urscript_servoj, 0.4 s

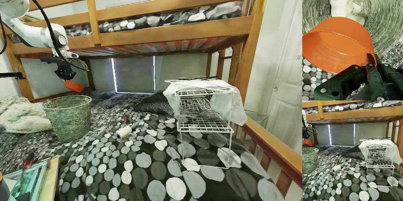R joints 32 6 38 -107 1 120 10, 584 -208 399, 15 6 -99, 51 85 13, 6. Camera -397 -275 491, 81 -51 -30, -54 -84 -4
servoj([0.5524, 0.1075, 0.6699, -1.8620, 0.0221, 2.0870, 0.1733])
rq_move(238)

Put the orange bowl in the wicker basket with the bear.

servoj([0.5803, 0.1411, 0.6716, -1.8278, -0.0379, 2.0768, 0.2512])
rq_move(255)
